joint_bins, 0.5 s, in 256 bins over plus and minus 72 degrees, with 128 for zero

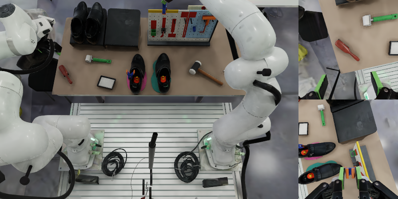R joints 11 9 13 -79 19 106 -50, 593 -69 399, 12 43 -89, 97 -25 1, 20. L joints -1 -40 14 -142 6 113 21, 382 506 261, 17 -3 -98, -17 -98 0, 81. Camera -262 12 1175, 39 0 -92, 0 -100 0

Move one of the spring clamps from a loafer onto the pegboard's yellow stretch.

126 144 129 150 131 117 114 0 128 128 128 128 128 128 128 255
